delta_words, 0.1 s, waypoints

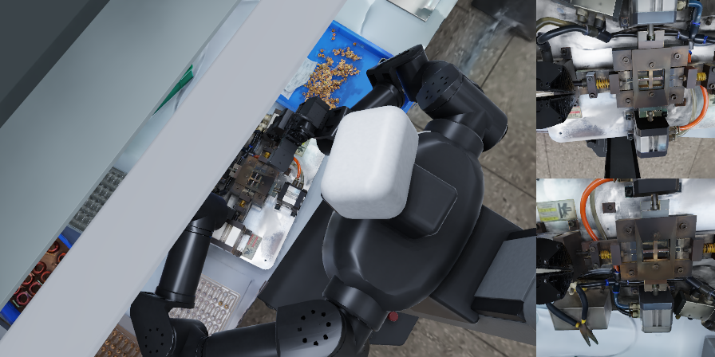R 13 1135 390, -33 93 15, -82 -36 44, 0. L -97 1147 177, 42 90 -4, 79 -39 -48, 0. Camera 1288, 0 97 23, 100 0 0

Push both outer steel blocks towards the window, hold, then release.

R left 6 down 13 near 7 tipaway 4 ccw 1 tipright 1 L down 3 away 1 tipaway 1
